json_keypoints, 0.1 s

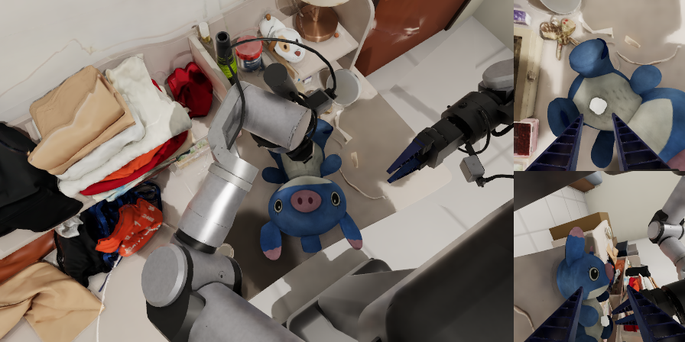R 198 -131 193, -9 96 -26, 23 28 93, 59. L 378 -19 153, 3 -41 -91, -100 -9 0, 39. Camera 172 228 854, 27 -18 -94, -55 -83 0
{"right": {"points": [209.0, -246.6, 224.3, 189.1, -142.4, 155.6, 207.5, -120.3, 229.4]}, "left": {"points": [374.0, 30.5, 261.9, 348.4, -21.2, 152.6, 407.4, -16.0, 152.4]}}

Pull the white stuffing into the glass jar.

{"right": {"points": [209.0, -246.6, 224.3, 189.1, -142.5, 155.3, 207.7, -120.2, 229.8]}, "left": {"points": [372.9, 29.3, 257.6, 347.8, -22.5, 148.4, 405.8, -17.5, 148.2]}}
